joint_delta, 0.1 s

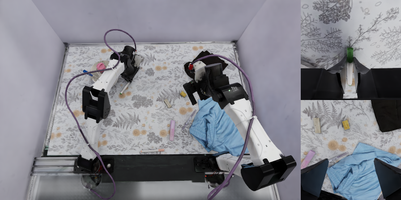R joints 16 80 76 -51 -2 -15, 319 -215 191, 54 18 -82, 49 -86 12, 93. L joints -19 143 128 -61 3 12, 480 135 17, 21 -13 -97, -53 -85 0, 12. Camera 4 9 896, 37 0 -93, -1 -100 -1

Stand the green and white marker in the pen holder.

L492459479510478502488
